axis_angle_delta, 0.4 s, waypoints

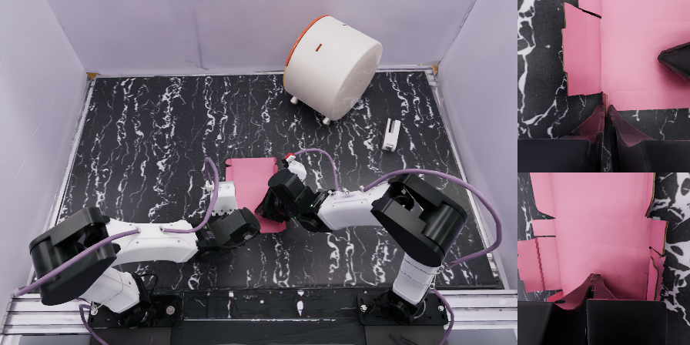R 256 18 19, 54 47 -69, 0 -83 -56, 0. L 195 93 23, 70 -7 -71, 1 -99 11, 6. Camera -183 21 946, 51 0 -86, -1 -100 0

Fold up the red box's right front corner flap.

right position: -0.4 -0.5 -0.8; rotation: -0.90 0.38 0.22 2.1
left position: 0.1 0.5 0.5; rotation: 0.90 -0.13 0.41 1.3; gripper: 0.0
